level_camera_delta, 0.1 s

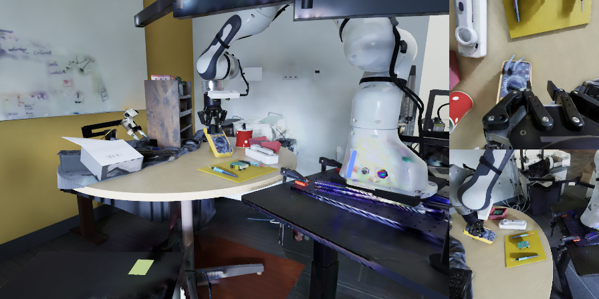R -53 184 1235, 0 100 0, -85 0 -53, 37. Camera 304, 0 21 98, 100 1 0

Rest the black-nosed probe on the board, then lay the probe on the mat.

R516493438500496500499
